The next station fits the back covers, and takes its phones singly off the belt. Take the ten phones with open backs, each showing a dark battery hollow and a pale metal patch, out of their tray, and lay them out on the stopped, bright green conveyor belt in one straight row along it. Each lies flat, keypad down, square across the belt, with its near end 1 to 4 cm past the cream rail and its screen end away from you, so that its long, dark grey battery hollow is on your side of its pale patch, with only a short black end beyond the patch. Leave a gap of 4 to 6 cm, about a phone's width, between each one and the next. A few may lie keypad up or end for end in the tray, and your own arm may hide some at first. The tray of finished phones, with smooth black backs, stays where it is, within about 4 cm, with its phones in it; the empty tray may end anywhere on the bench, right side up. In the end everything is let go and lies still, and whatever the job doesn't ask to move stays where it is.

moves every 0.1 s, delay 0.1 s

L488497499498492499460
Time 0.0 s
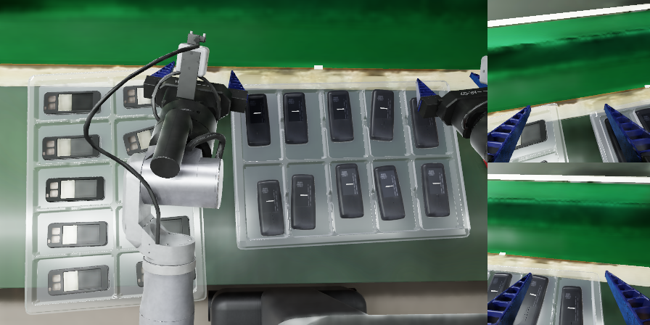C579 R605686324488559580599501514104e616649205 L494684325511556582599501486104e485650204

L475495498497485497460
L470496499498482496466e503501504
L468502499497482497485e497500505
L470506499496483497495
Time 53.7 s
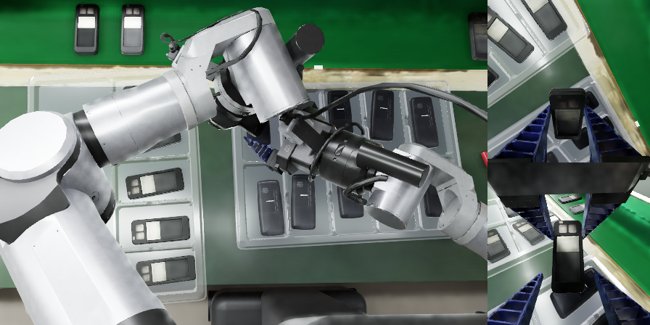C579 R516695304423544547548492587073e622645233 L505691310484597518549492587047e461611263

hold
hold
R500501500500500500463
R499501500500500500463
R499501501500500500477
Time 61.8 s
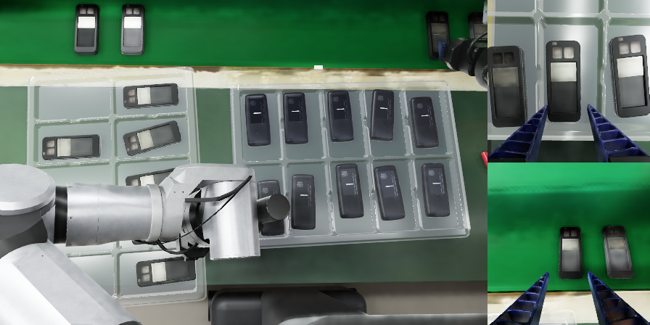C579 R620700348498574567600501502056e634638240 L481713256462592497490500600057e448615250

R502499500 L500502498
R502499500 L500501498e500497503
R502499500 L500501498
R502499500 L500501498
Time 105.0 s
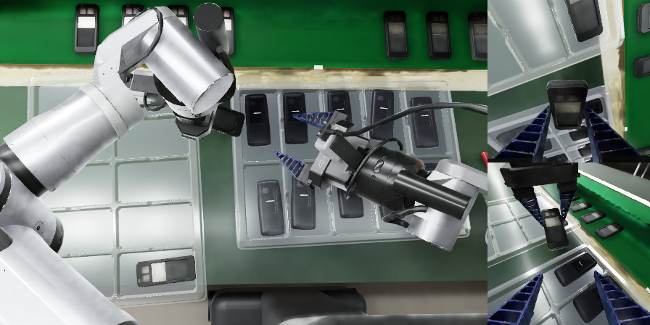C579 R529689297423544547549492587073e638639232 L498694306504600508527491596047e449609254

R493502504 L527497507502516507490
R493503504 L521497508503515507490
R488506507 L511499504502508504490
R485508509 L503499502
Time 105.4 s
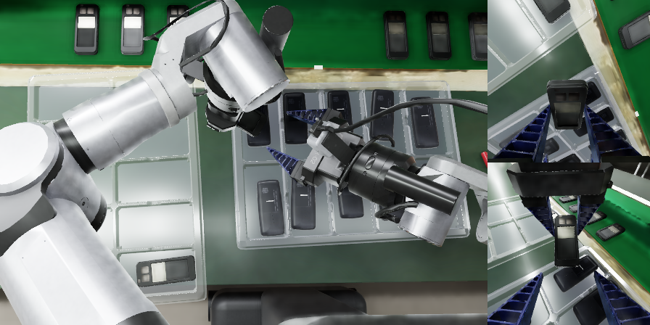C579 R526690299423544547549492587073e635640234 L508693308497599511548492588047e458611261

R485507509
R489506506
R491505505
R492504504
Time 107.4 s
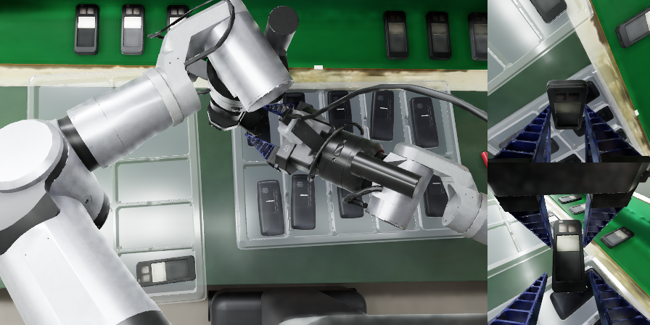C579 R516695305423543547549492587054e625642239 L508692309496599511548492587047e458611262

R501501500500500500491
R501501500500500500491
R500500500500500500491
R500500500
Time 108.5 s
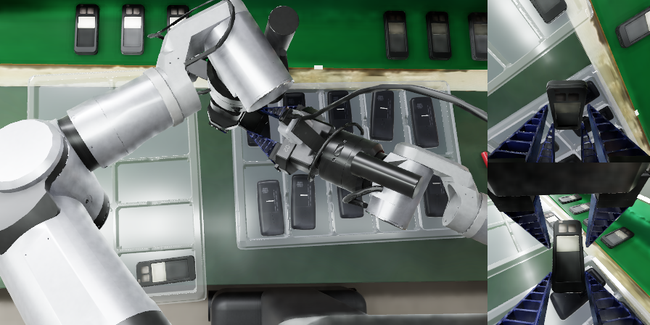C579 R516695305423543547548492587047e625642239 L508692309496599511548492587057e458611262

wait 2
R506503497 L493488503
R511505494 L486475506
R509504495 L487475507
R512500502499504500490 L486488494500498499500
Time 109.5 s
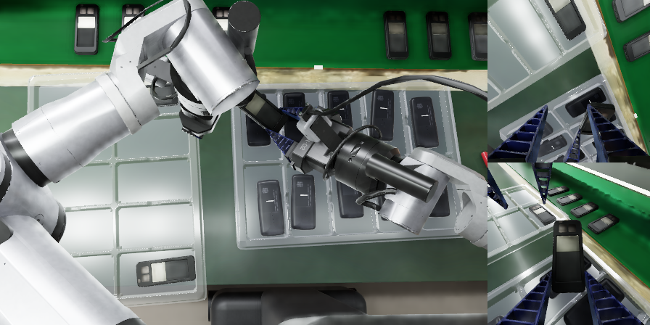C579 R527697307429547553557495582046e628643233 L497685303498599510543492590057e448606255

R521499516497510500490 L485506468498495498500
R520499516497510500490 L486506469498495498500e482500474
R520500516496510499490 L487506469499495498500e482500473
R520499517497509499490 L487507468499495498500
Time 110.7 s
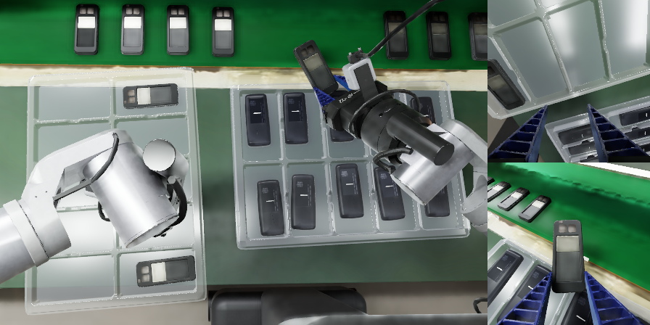C579 R553699327458560569586501551046e625645231 L481694265505600506521493598057e429593225

R519502519497510499490 L487508467498494498500
R519502520497510499490 L487509466498494498500e496485480
R518503520497510500490 L488510465498495499500e497486482
R518503520497509500490 L489509469498495499500
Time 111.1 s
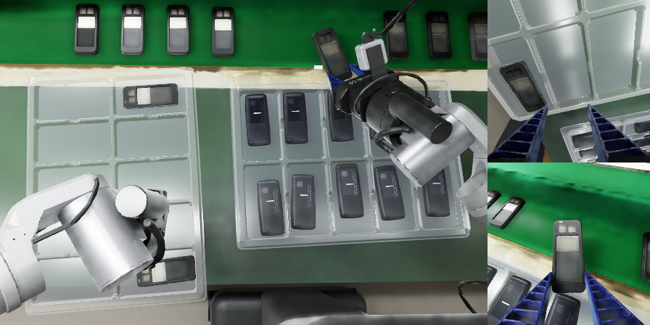C579 R560701334469564571592502539046e621645234 L476697253507600505513494599057e427586218

R519504520497510499490 L490509469498495498500
R517504520497510499490 L491509473498494498500
R515505519497510499490e495492520 L492508476497494498500
R515507518497510499490e496491521 L493507482498495498500
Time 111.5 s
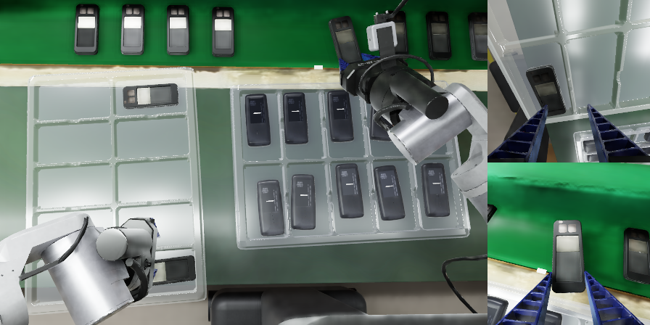C579 R568703343481568571597503523046e617644240 L473701241510599504504496600057e426581214

R513507516497508498490 L493506485498495499500
R509508512496509498490 L495505487498494499500
R506507512497510499490 L496505490499494498500
R503508509497510499490 L496505491499495498500
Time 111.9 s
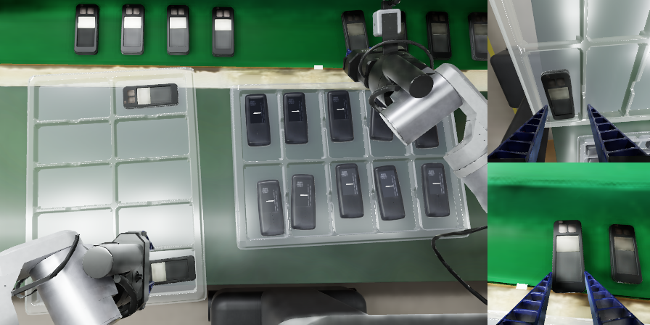C579 R572707347491571569599501512046e613641247 L471703237512599503497497600057e426580213

R503508507496510499490e488489519 L495505491498495499500
R500508506498505500490e496489517 L497504494498496499500
R501506507 L499503496499497499500
R501508504 L500503498
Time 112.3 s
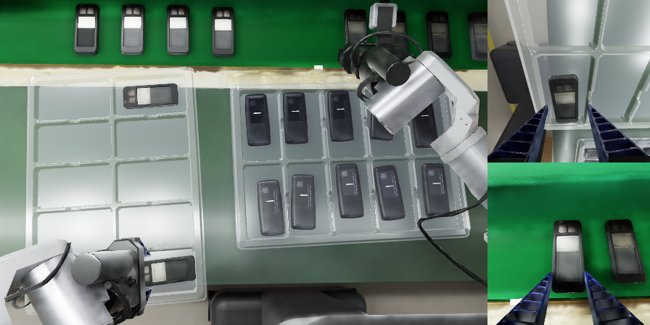C579 R573710350498574567600501502046e609638252 L470705235514599503491499600057e426580212

R499505504 L500502497499498499500
R498504504 L500502497
R498505504e500492510 L499502498499498500500
R498505504e501491511 L500502498
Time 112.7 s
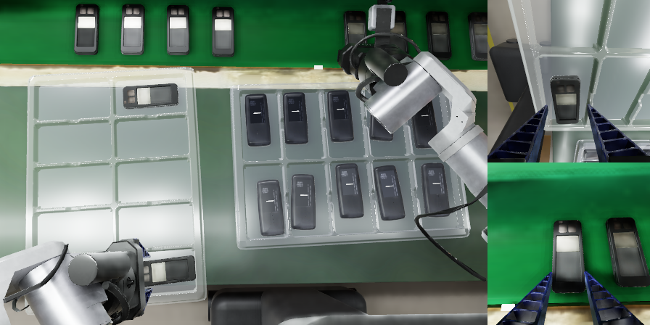C579 R573713351498574567600501501046e608637253 L470705234515599502489499599057e426580212

R501501504 L501501498
R500500502 L500501499
hold
hold
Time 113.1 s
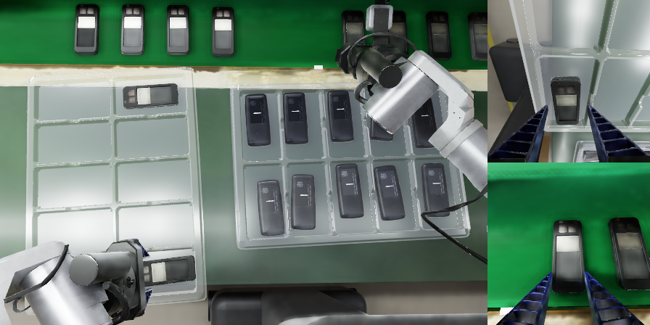C579 R573714352498574567600501502046e608635256 L469706234515599502488500599057e426581211

hold
hold
R500500501500500500514 L501505499
R500500501500500500510 L501509498
R499489500500500500506 L501510499
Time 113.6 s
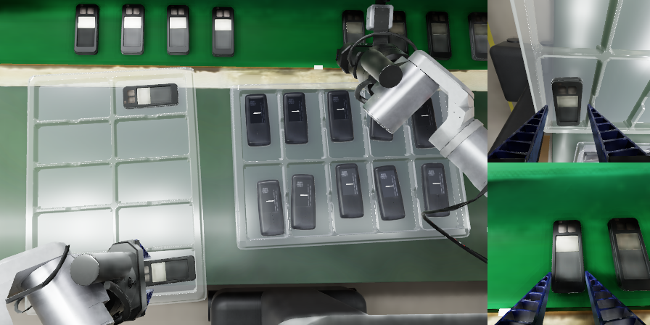C579 R574714352499574567600500502056e609635256 L470708233515599502488500599057e426582211

R498478500 L500509500501500499500
R500484501 L500505501
R500488496e512496503 L499504500
R501488492e515497502 L500505500
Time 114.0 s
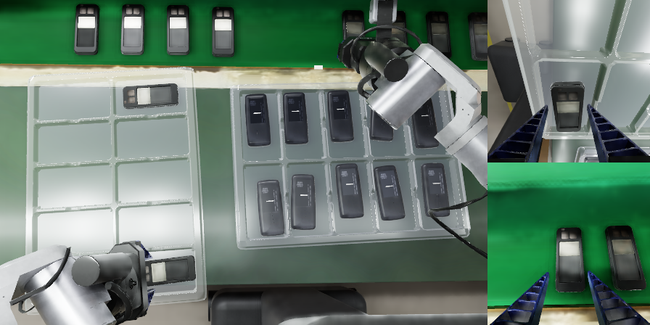C579 R573708351499574567600501501056e612635256 L470710233516599502488499599057e426585210

R499485494 L500505500
R498488495 L500504501
R501493494 L499504501
R501494496 L499503501
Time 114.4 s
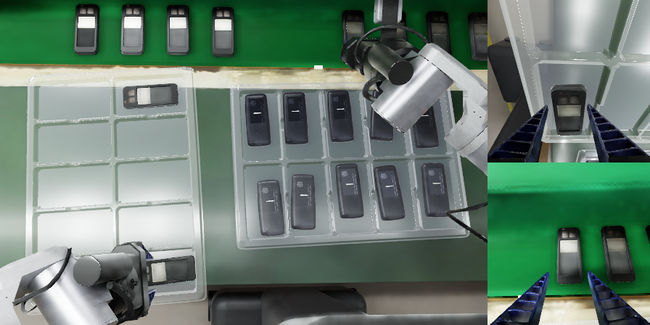C579 R573703349498574568600500502056e615634256 L470712233516599502488500599057e427587209

R501494496 L500502500
R501494496 L500502501
R501494496 L500503501
R501495497 L500503500
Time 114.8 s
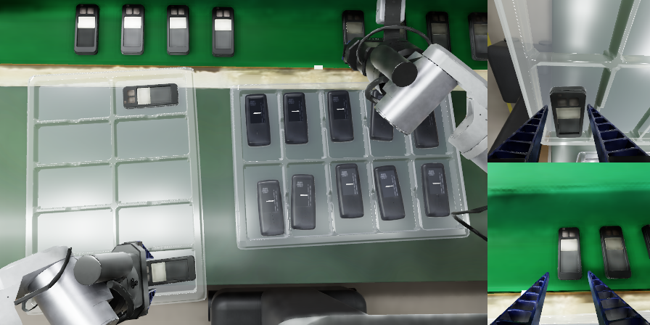C579 R573700348498574568600500502056e617634255 L470713234516599503488499599057e427588209

R501498498
hold
Re502497503
Re502497504
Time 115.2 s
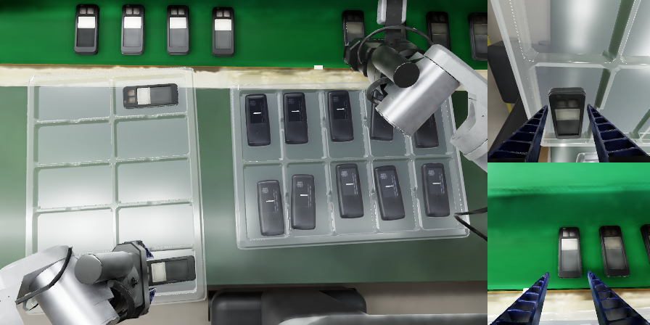C579 R573700347498574567600501502056e618634255 L470713234516599503488499599057e427589209

hold
hold
hold
L500500499499500500481
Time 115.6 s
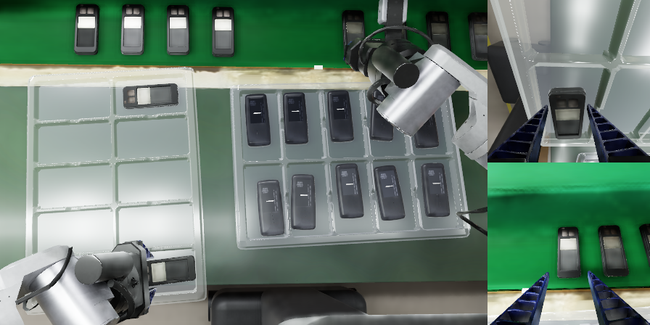C579 R573700347499574567600500502056e618634256 L470713234516599503488499599056e427589209

L500500499499500500481
L499499502500500500489
L499499502501500500491
L500499502501500500491
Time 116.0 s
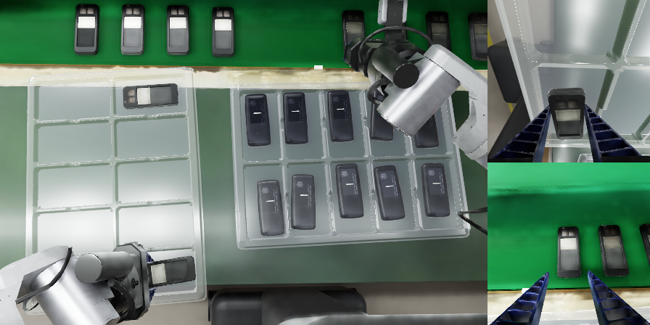C579 R573700347498574567600500502056e618634256 L470713233516599502488500599047e427588209

L500500501500500500492
L498477501
L496455501
L499468500
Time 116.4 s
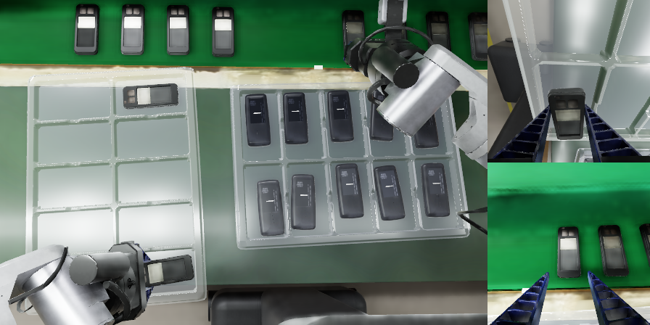C579 R573700347499574567600500502056e618634256 L469707234515599502487500599047e426584210

L503491498
L502499498
hold
hold
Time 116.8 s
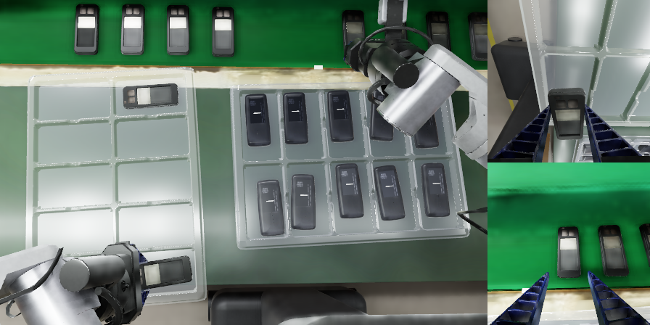C579 R573700347499574567600500502056e619634256 L469702233516599502488500599047e427575213

hold
hold
R493498492502496500518 L505494511501502502490
R486495484503491501518 L510487521501505504490
R483497478503489502510 L516487530502507503490
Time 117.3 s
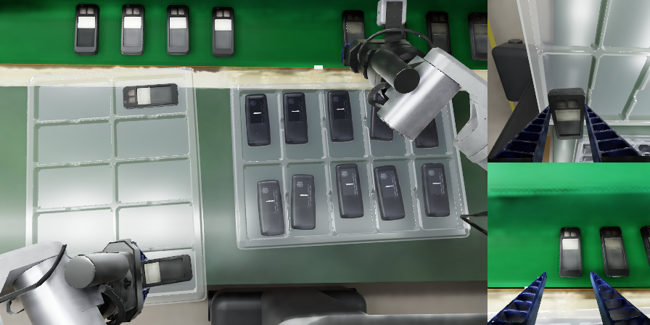C579 R572699345496573569600501506068e620634255 L470700235513599502490500599047e427576214

R484496479504489501500 L517491531503507503490
R483496479504488501500 L517493532503506503490
R483496479504488501500 L517493532502506503490
R484496479504489501500 L517494533502507503490
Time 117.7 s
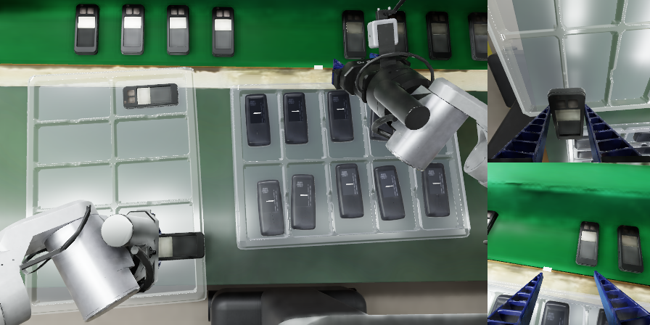C579 R565697337483568571598502522073e627636249 L475697247508600503499497600047e427583216

R483496478504489502500 L517495534503507503490
R483496479504489502500 L516496533503506503490
R484497479504489501500 L516496532502506504490
R483496479504488501500 L516497531501507504490
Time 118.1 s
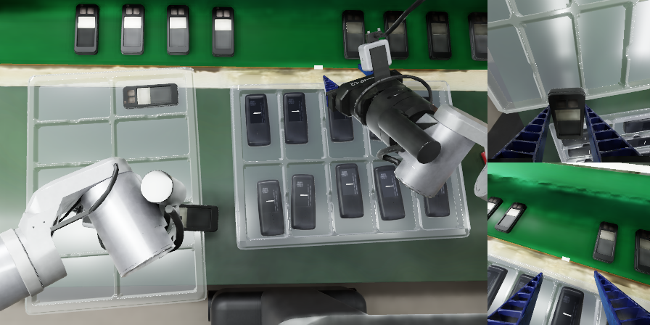C579 R558694329470563571593502537073e632637244 L481695260503600506509494599047e429596222

R483496478504488501500 L517497531502507503490
R483496479504489501500e507503488 L515497531502506503490
R483497479503489501500e506503488 L515497531502506504490e518526523
R483497480503489501500 L515498531502507504490e520524524
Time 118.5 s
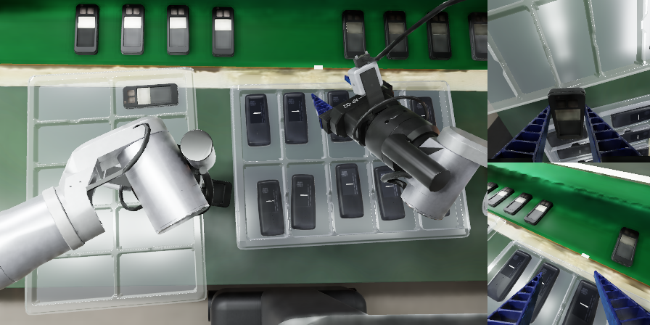C579 R550692319456558568584501554073e636637240 L488694274497600508520493598047e435607233

R483496480504489501500 L516497532502507503490
R482497480504489501500 L515497532502506504490
R483498480504489501500 L516498531502506504490
R482497480504489501500 L516499530502507504490
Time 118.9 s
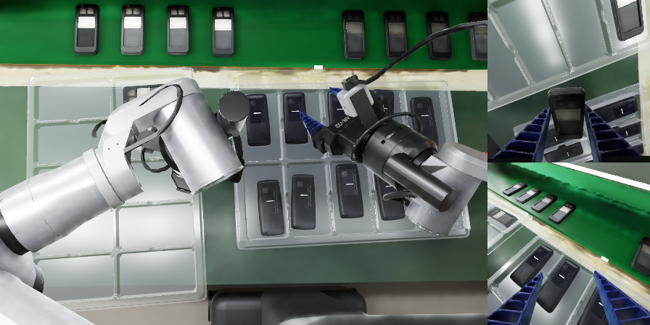C579 R544691313446554564576499565073e638637238 L493693286494599511528491596047e442613242

R482498480504489501500 L515498530501506504490
R481497481504489502500 L515498531501506504490
R482498482504489501500 L515498531502506504490
R480498483504489501500 L513499528502506504490
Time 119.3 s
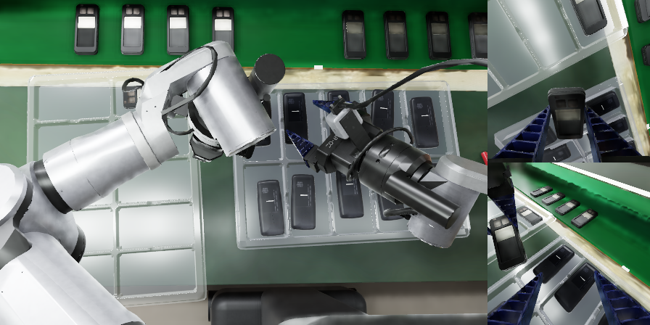C579 R536689304435549558565497576073e640636238 L499692298489598514538491592047e451616252

R479498485504489501500 L513499527501507504490
R479502490504489501500 L510499523501507505490
R478504494505489501500 L509499519502506505490
R480507503503494500500 L505500509501503503490
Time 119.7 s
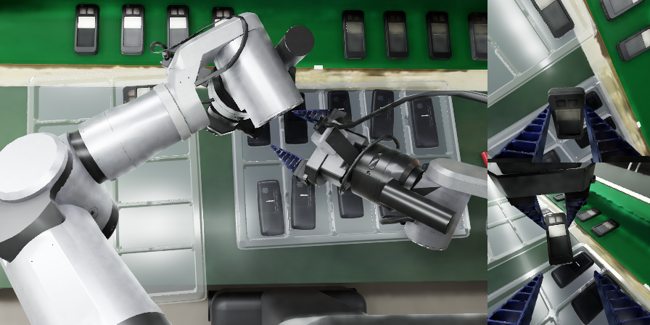C579 R527689299424544548550493586073e637636241 L504691310484597518548492587047e460615260

R483509509 L502500502e501493505
R485508510 Le498492504
R490507507
R492505505
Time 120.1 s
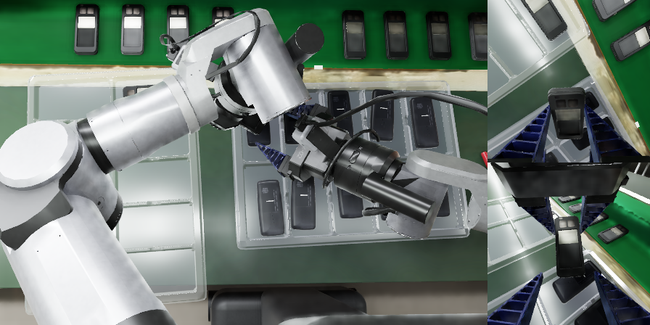C579 R521692302424544547549492587073e632637244 L505691310484597518548492587047e461614262

R493504504
R493504504
R493503503
R494503503
